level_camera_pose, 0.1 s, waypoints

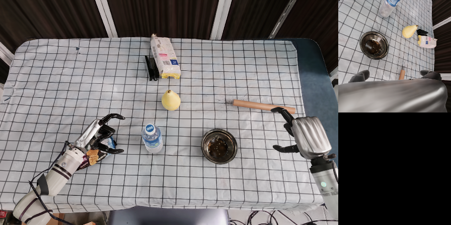R 300 635 221, -59 71 38, -12 -55 83, 98, tips -19 67 139, -24 155 141, -27 81 82, -41 82 70, -57 80 61. L -162 702 227, 97 26 4, -4 -1 100, 97, tips -17 64 141, -9 150 147, 9 80 90, 27 80 84, 43 78 76. Camera 856, -1 92 40, 100 1 0
R575659305441571538488445583098t500500500i500500500m500500500r500500500l500500500 L459676307597526504496499600097t500500500i500500500m500500500r500500500l500500500

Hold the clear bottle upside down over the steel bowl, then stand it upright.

done
